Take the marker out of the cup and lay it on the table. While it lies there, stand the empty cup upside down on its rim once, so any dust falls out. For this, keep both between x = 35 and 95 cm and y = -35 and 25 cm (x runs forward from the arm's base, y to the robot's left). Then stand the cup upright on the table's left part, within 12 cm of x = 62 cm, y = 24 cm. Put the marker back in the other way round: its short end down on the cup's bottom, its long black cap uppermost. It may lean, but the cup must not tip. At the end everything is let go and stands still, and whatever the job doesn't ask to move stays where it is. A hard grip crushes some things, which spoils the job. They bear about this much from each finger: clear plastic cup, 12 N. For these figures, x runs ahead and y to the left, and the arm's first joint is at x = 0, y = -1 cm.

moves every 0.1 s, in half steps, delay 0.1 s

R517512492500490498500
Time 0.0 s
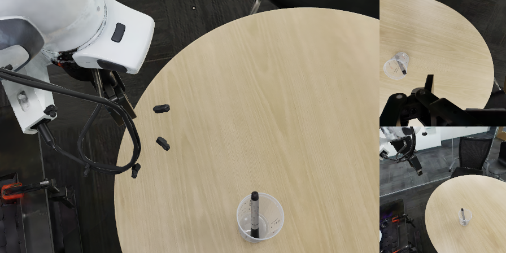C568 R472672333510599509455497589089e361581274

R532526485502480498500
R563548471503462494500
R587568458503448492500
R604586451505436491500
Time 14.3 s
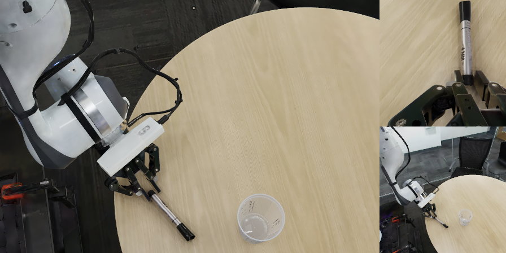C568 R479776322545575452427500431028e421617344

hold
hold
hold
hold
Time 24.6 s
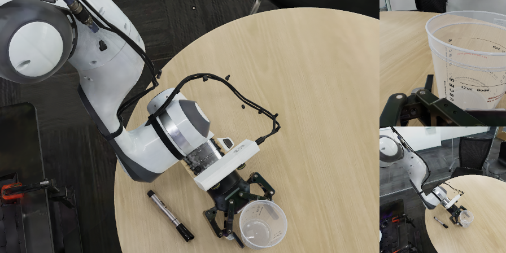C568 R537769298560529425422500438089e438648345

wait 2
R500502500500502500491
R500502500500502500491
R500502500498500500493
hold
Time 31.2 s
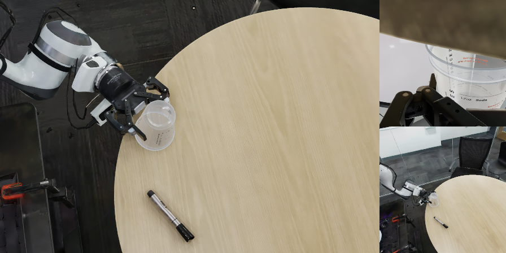C568 R484760354569487429572501570080e379671363

R498520502505504503500
R500518502505504503500
R500518500505504503509
R500518500505504503509
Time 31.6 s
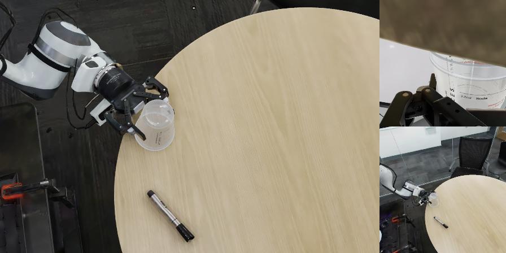C568 R484761354569487429572501570081e379672363

R500514500505504503507
R500508500
hold
hold
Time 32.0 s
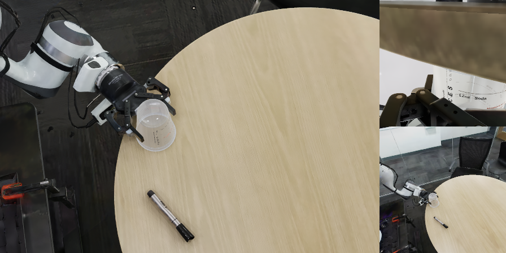C568 R484764354568490427573500568089e381673363

R496496503
R498496502
R498496502
R500494502
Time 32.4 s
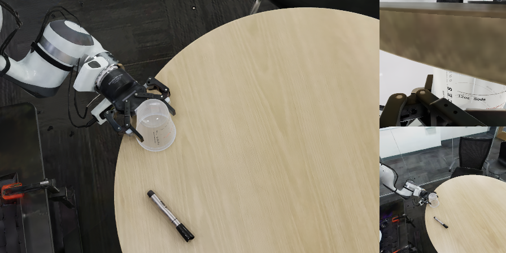C568 R484764354568490427573500568089e382672363

R500486500
R500478500
R500472500
R499468496
R499474494
R499480494
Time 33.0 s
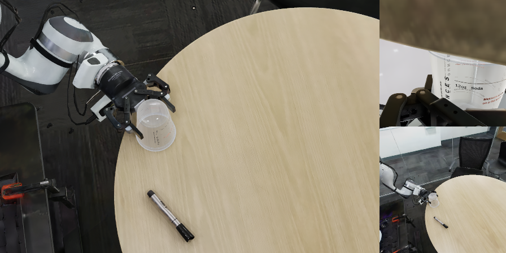C568 R484762355568490427573500568089e382670364

R499486494
R501490494
R501492496
R501492496
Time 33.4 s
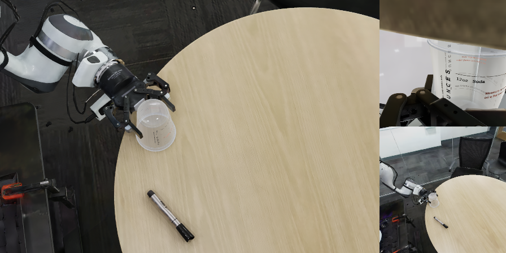C568 R484760355567491427574500568089e382669364

R500492498
R500494500
hold
R504500501
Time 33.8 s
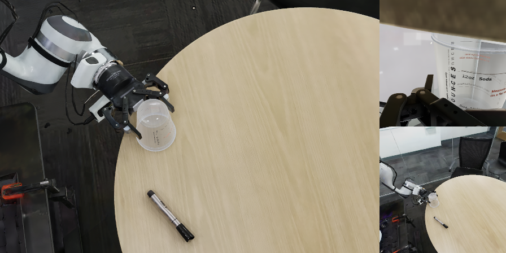C568 R483759354568489427573500568089e381668364

R506502501
R506504501
R504504501
R502502502
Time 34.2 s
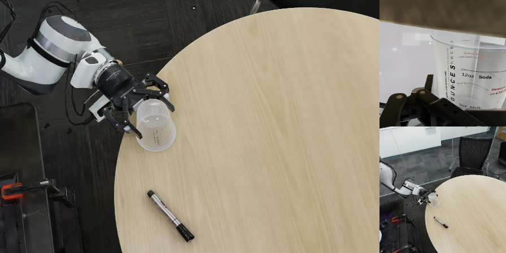C568 R484759354568490428573500569089e380668364

hold
hold
R500502500500500500491
R500502500500500500491
R500502500500500500493
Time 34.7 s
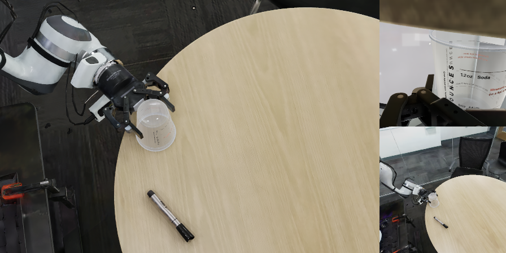C568 R484759355568490428573500569083e380668364

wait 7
R500510500
R500518500
R500526500
R500532500
R500538500
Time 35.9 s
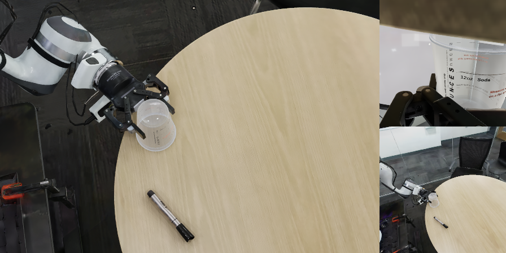C568 R484760354569490428572501569080e380669364

R500542502
R500534500
R500528498
R500520498
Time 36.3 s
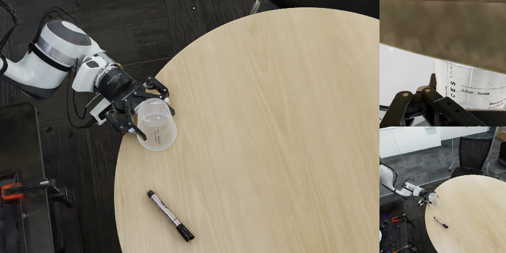C568 R484763355570489429571501570080e380671364

R498518498
R498518498
R497518496
R497516496
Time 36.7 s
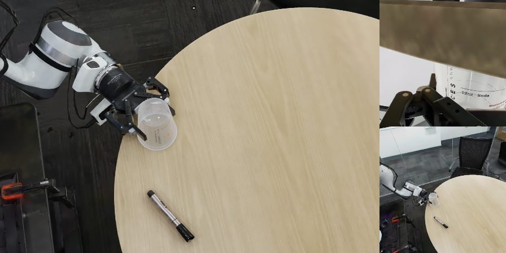C568 R484763355570490429571501570080e381672363

R497516496
R497516496
R498516498
R498514498
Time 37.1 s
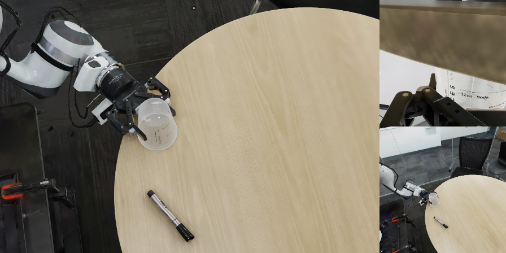C568 R484763355568489428573500569080e382673363

R498514498
R498514498
R498512498
R498512498
R498512498
R498512498
R498512498
R498512498
R498512498
R498512498
R498512498
R496490499493500509500
R494468501488500518500
R497438505469502541500
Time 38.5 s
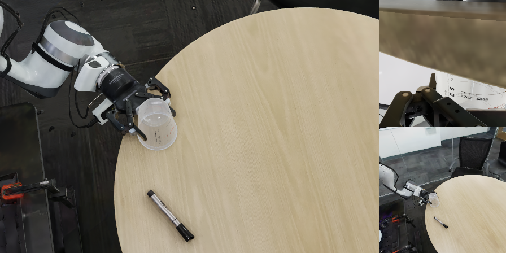C568 R484764355568489428573500568080e382673363

R499406508452504561500
R508404513436506581500
R516412514428506593500
R522428513421506602500
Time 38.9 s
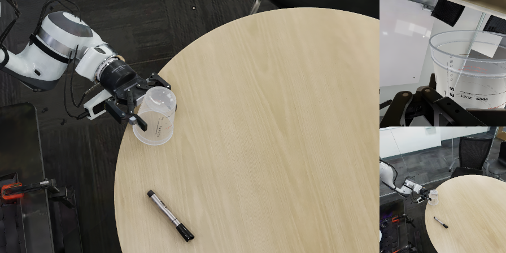C568 R485757358569489428570534563080e383666364

R526440511417504604500
R528448510415502604500
R526452513415500602500
R526460515413498603500
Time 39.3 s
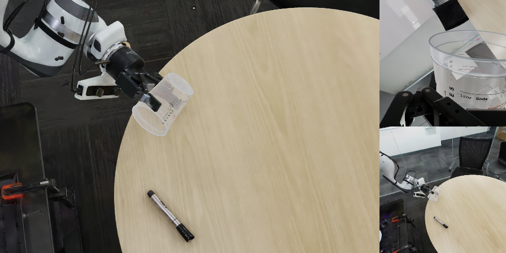C568 R490751361570494428548577541080e389657365

R526464517413496603500
R529474520413494601500
R532482524413492601500
R536492527411490601500
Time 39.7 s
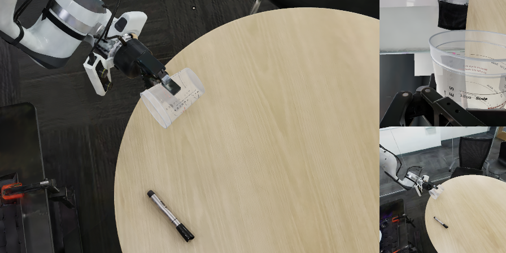C568 R495748364571500429498600497080e397651364

R539500531411488601500
R541504533411488599500
R541508535410486597500
R543508536410484595500
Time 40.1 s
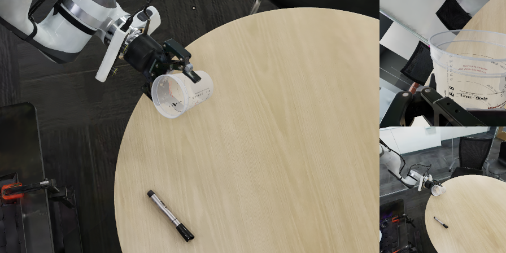C568 R501750367572505430453578457080e405650362

R543512536410482595500
R539516535419482584500
R535520532427482573500
R524532527447484552500
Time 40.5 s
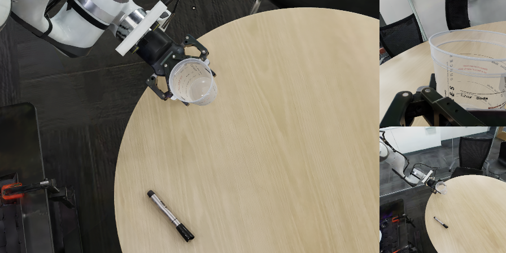C568 R507752371572510431432534435080e411651360

R515542522460486536500
R506546517475488522500
R502546516482488513500
R500538514487490506500
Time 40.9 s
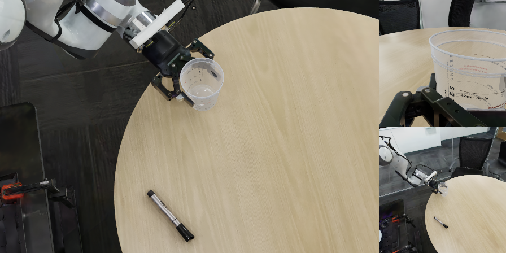C568 R510758372572512431430505428080e415657359

R502530514488490504500
R502524514490490503500
R502520514490492503500
R502510512492492503500
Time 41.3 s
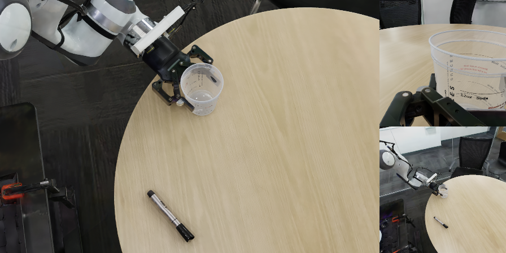C568 R510764373572512432431503427080e415663359

R499506510492494503500
R497504508492494503500
R495504509492494503500
R495500509492494503500
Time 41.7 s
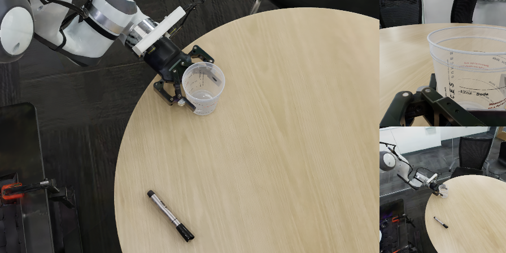C568 R510765373572512432431503427080e415664359

R495496509492494503500
R497494508492494503500
R497492508494494501500
R497492506496494501500
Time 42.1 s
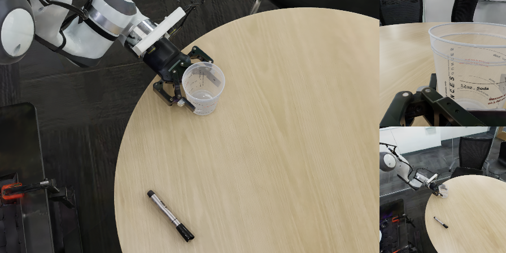C568 R510766374573512432432501427080e415665359

R496492503
R498494498
R497494496
R499494494
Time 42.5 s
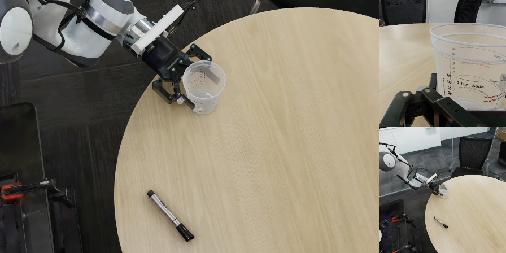C568 R510766375574511434434500425080e414665359

R501494494
R501494496
R502494498
R500496500
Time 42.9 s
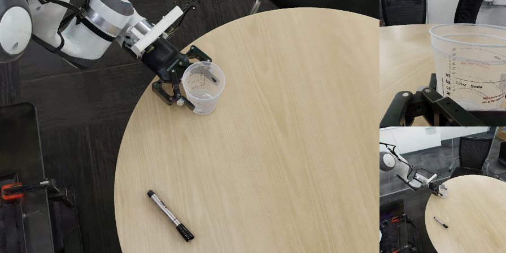C568 R510765374574510434434499425080e414665359

hold
hold
hold
hold
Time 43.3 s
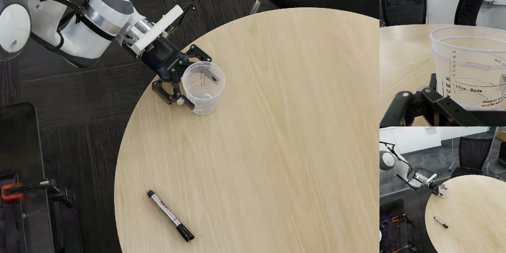C568 R510765374575511434434499425080e414664359

hold
hold
R500502500500502498509
R500502500500502498509
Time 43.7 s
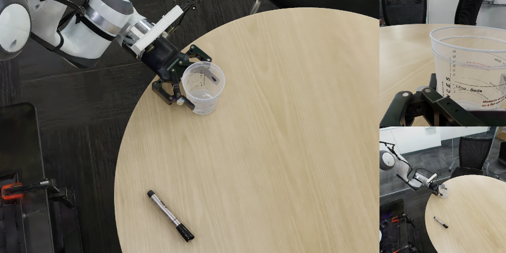C568 R510765374575511434434499425081e414664359

R500502500500502498507
hold
hold
hold
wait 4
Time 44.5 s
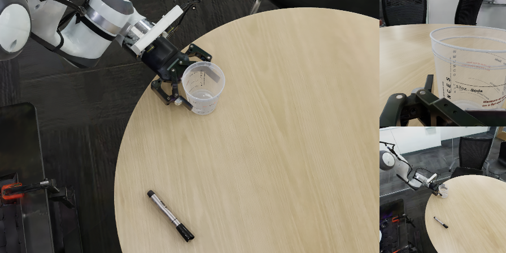C568 R510765374575511434434500425089e414664359

R484498514
R466496529
R443490552
R421488569
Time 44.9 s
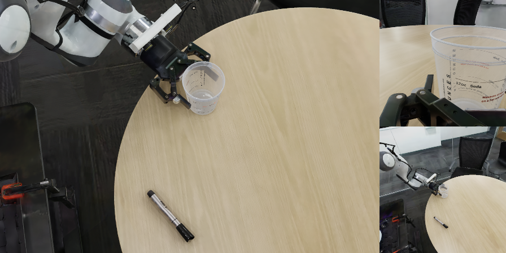C568 R508765376574510434433501426089e413665360

R421464569506504511500
R428440562513508522500
R457404536525516535500
R478370515534524544500
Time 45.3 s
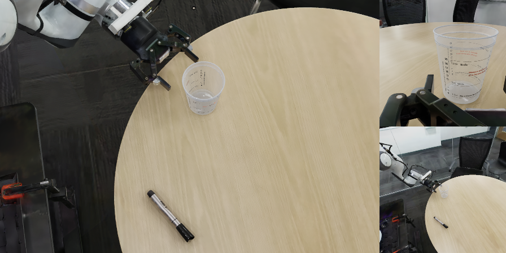C568 R497761387573514433432503426089e409662361

R491352477545540550500
R495352448558554557500
R495388408561574548500
R496424381560590538500
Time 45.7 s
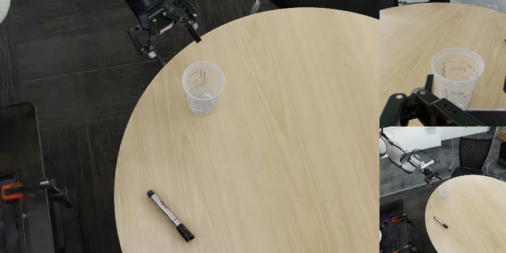C568 R497742386551540424416504445089e415641357

R495466361554600525500
R492496354547608516500
R490510352541614504500
R488512354538616497500
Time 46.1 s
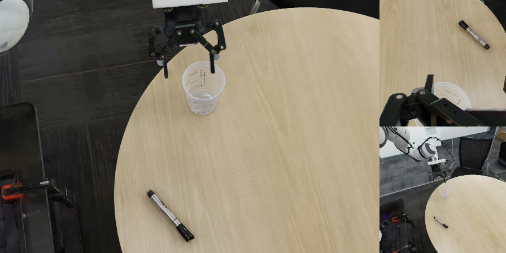C568 R499736367503565424400501496089e429626343

R491508360533618489500
R493504362528620486500
R495502361522622483500
R497504361518622481500
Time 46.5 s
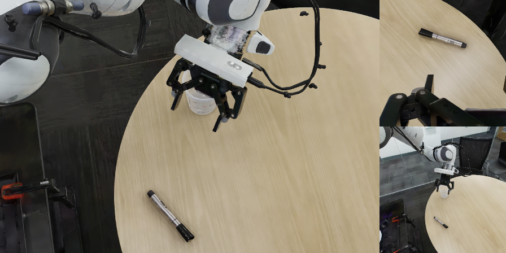C568 R500740345463576446417499555089e441620329

R497508361511622480500
R495510363507624481500
R494512366504624483460
R496514367502626488460
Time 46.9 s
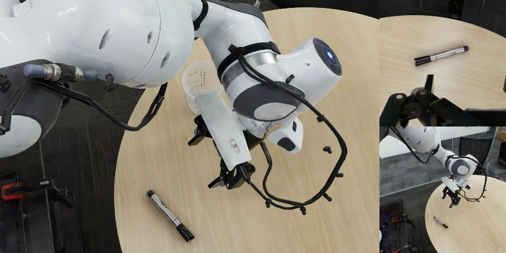C568 R503743324445581480466500594088e447615314

R496514367499626490460
R500516367499626492468
R499518377497620494478
R499520389497614496488
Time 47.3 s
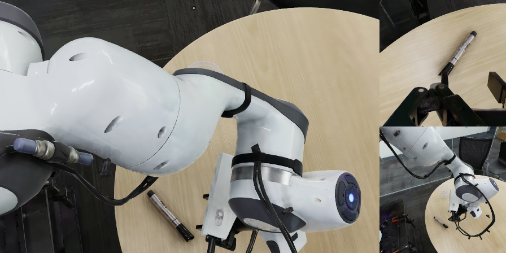C568 R505748303447583517530500595051e451613300

R494524428500592500500
R491528463503572504500
R488518489501544504500
R490512501498524502500
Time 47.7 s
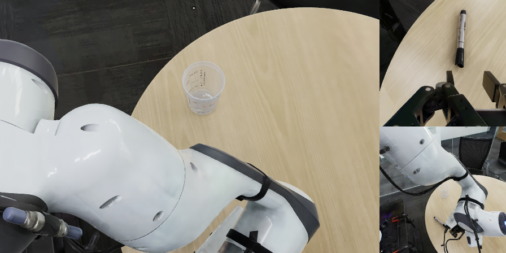C568 R506752291459582541570499572044e453612290

R493506505498510498500
R495502505497506496500
R494502501
R492500499
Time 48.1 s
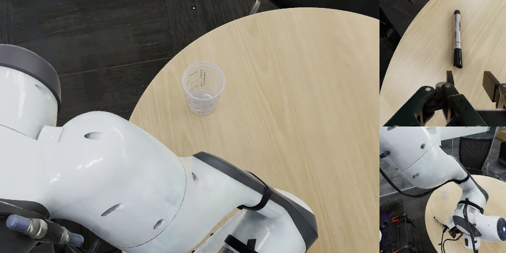C568 R506754291461581543574500567044e453613289

R492498499
R492492499
R496488499
R498488498
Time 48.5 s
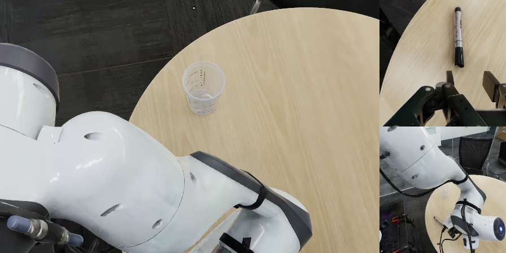C568 R505755291462582543575500566044e453612289

R500490498
R500496498
hold
R498504500
